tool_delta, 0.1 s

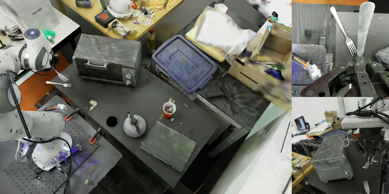R -539 1073 731, -13 98 13, 62 -2 78, 8. Camera 1299, 0 89 45, 100 0 0

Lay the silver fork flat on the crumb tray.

R403514468534504520492
